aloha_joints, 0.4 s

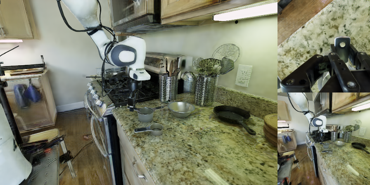R joints 16 16 -5 -130 9 142 45, 501 114 58, -10 6 -99, 66 75 -1, 26. Camera 219 -484 374, 45 83 -33, 87 -49 -4
[0.283, 0.280, -0.084, -2.274, 0.160, 2.470, 0.794, 0.30]

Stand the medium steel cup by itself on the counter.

[0.288, 0.141, -0.091, -2.258, 0.130, 2.322, 0.817, 0.00]
